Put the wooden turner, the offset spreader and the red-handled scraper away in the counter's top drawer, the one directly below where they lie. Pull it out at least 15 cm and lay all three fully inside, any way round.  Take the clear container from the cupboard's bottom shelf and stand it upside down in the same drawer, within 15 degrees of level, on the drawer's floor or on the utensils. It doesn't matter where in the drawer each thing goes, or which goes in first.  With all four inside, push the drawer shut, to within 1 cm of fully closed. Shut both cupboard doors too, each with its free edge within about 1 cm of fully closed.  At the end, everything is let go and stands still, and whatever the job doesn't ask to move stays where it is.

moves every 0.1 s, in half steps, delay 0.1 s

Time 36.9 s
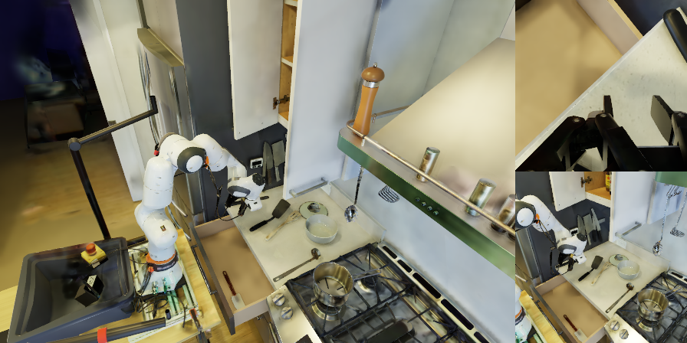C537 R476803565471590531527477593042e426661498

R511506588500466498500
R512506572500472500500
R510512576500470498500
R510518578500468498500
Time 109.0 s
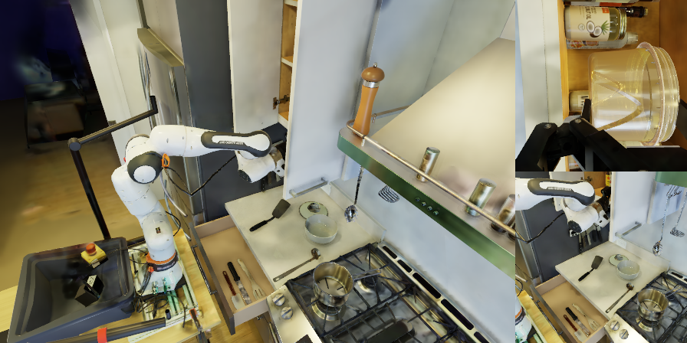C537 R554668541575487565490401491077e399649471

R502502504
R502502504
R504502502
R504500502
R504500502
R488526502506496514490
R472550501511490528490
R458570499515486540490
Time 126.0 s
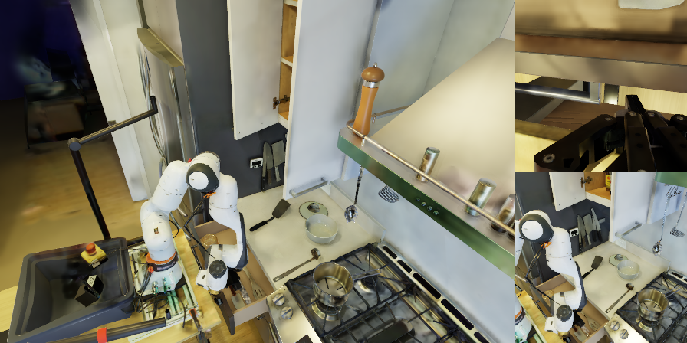C537 R448839452486596524544528414000e450672483

R514502498
R514502500
R510502500
R506502500
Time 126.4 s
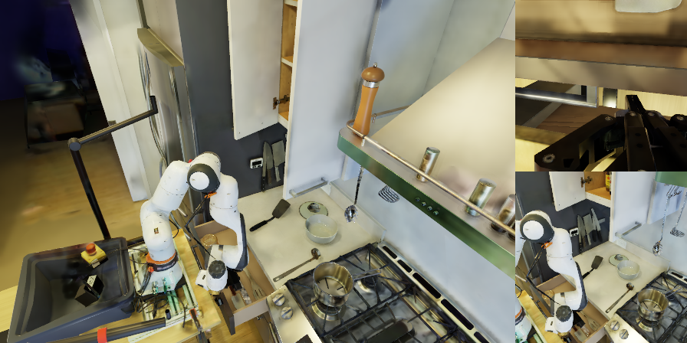C537 R450839452488596523543526414000e450672484

hold
hold
hold
hold
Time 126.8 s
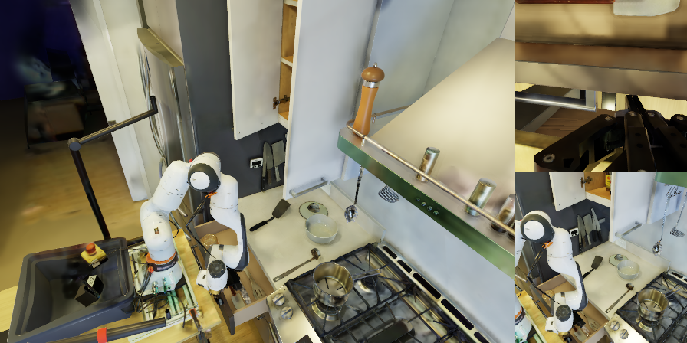C537 R450840452489597523543526414000e450673484

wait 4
R516500509502500500500
R533502517506500498500
R557504530510500494500
R577506538514500492500
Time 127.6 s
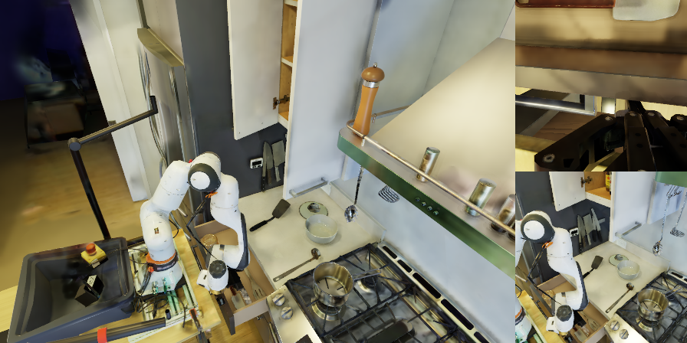C537 R452840453489596524544526414000e450673484

R581504541514500490500
R598506549521500483500
R608508553523500477500
R602510551523500475500
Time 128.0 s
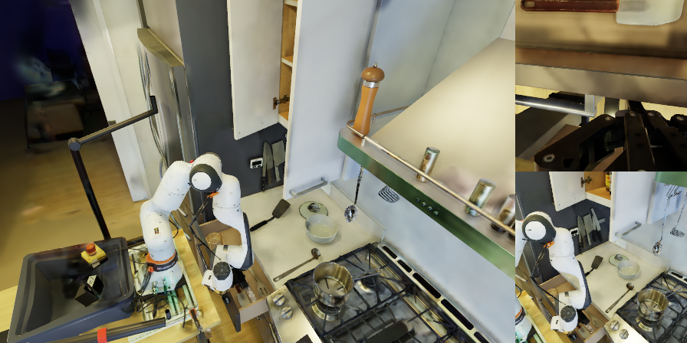C537 R460841457493595530546529416000e452674485

R606512553525500469500
R606516553527500467500
R593514545523500471500
R593516545523500469500
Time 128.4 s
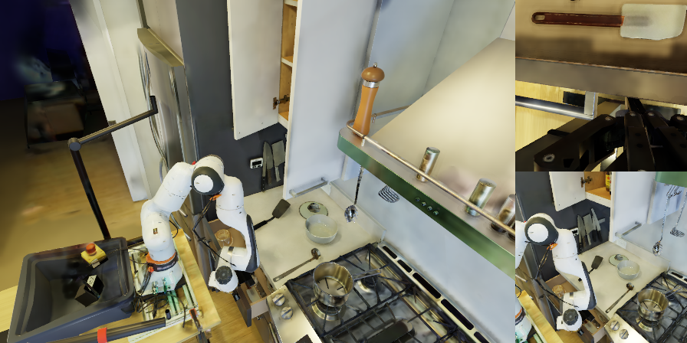C537 R472842464506592540551532420000e454676483

R595518545523500467500
R585518543521500471500
R591520545521500469500
R595522547521500469500
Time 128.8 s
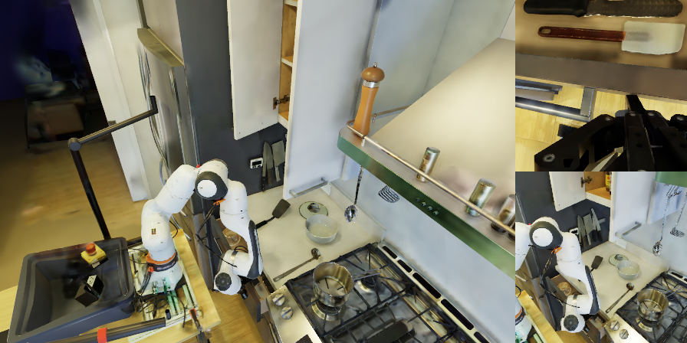C537 R484844469520585549556531423000e457680481

R589520545519502471500
R595522547519502469500
R593522547519502469500
R587522547519502471500
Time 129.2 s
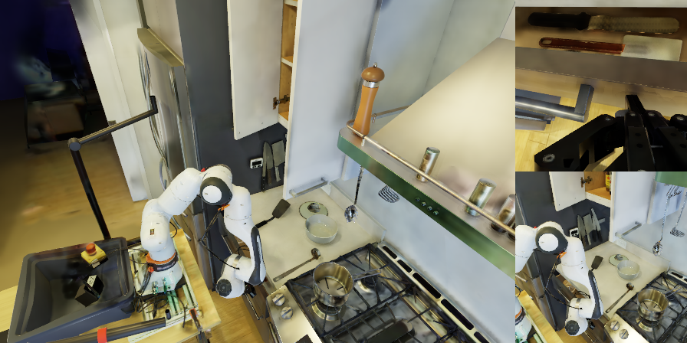C537 R495846474532577555561528426000e462685479

R565518536515502480500
R555516532512502486500
R545512527508502492500
R533508523508502496500
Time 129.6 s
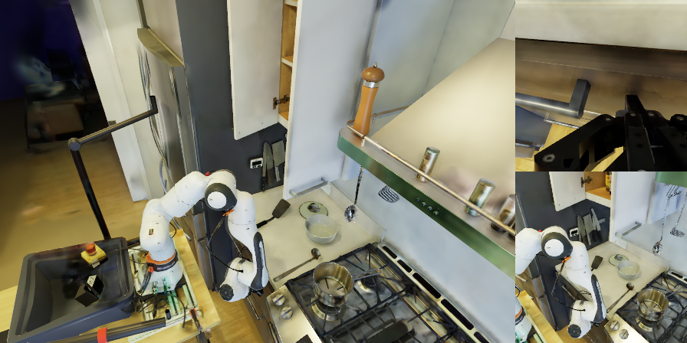C537 R504848478541569559564525427000e465690478

R531504523506502498500
R531502523506502498500
R529502523508502498500e505506480
R525502521506502498500e505506480
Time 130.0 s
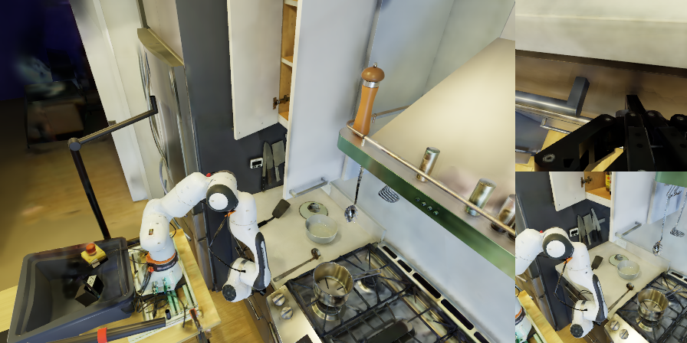C537 R508849480542568560565524428000e466692478

R523502521506504500500
R519502519506504500500
R519502519
R519502519
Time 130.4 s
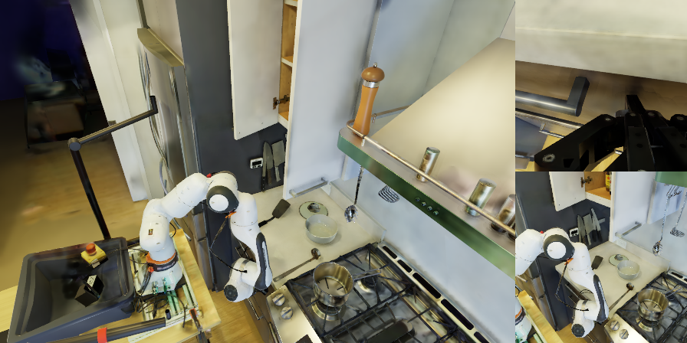C537 R510849481543567561565524428000e466692477

R519502519
R519502519
R517502517
R514502514504504504500
